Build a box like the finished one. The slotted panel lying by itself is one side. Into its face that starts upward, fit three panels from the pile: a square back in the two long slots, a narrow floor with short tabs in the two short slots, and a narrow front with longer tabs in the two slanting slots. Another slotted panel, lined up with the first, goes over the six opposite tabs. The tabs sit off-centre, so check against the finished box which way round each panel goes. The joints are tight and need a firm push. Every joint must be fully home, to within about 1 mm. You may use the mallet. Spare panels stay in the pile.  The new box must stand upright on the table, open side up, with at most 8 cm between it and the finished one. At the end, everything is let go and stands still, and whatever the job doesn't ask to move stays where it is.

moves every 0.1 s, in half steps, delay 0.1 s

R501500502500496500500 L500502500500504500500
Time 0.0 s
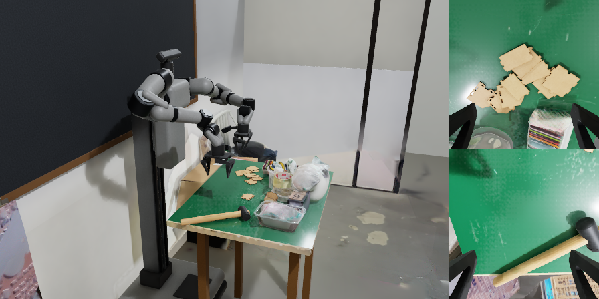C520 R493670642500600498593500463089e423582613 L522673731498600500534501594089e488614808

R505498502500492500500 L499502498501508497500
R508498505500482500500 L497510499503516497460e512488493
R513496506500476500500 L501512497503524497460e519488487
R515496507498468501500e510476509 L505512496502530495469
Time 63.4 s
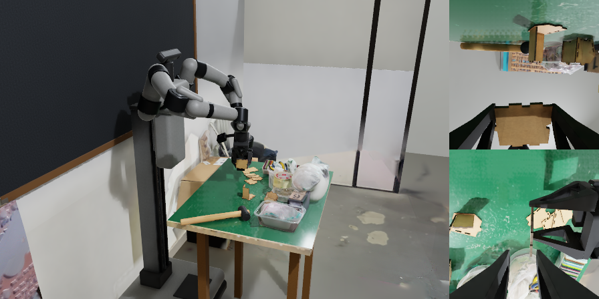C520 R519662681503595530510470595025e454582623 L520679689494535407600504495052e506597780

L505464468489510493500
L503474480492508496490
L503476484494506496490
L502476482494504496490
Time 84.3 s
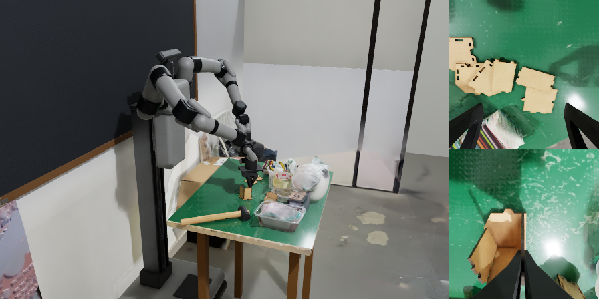C520 R529693662498600500595502530002e462594627 L526683728501600501451500587076e496578793

R504488494497460499498
R505488496497462499498
R506488498497462497498
R504488500499460496498
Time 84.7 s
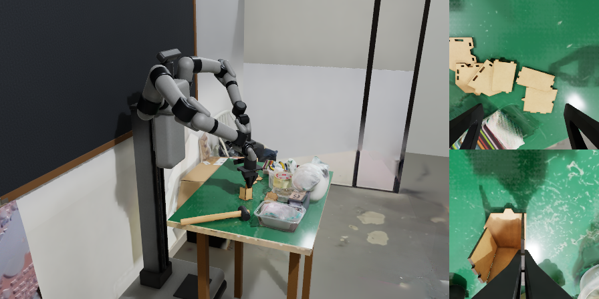C520 R527693661498600499584502555002e461592627 L526683728501600501451500587076e496578793

R506488500499460498498
R510486503500460496498
R510486505500460496498
R508486505500460496498
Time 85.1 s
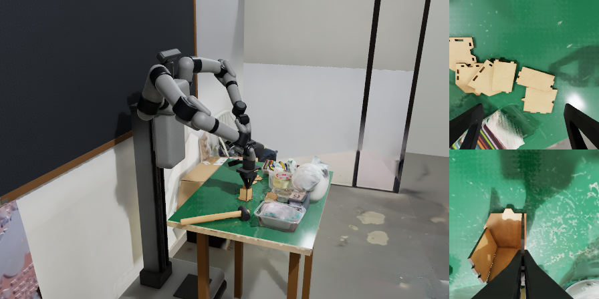C520 R526693661498600498565503576002e462591628 L526683728501600501451500587076e496578793

R510486503500462496498
R510486505500460496498
R510486505500460496498
R509486507500460496498
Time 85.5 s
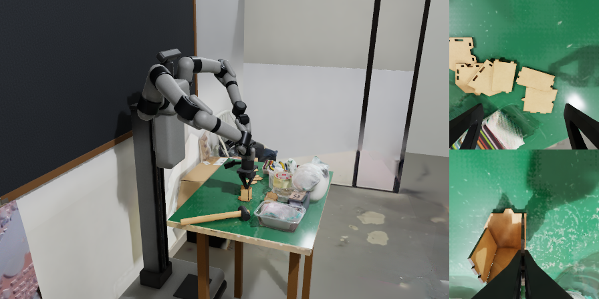C520 R525694661498600498541502591002e464591629 L526683728501600501451500587076e496578793

R509486507501460497498
R511486507501460497498
R513486506500460496498
R512486509500460496498
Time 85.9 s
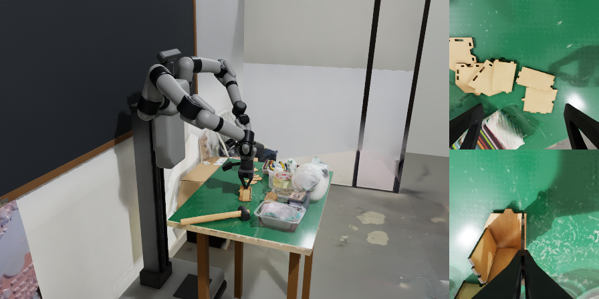C520 R524694661498600498514502599002e466591631 L526683728501600501451500587076e496578793

R509486507500460496498
R509484507501460497498
R507484508501460497498
R510486509501460497498
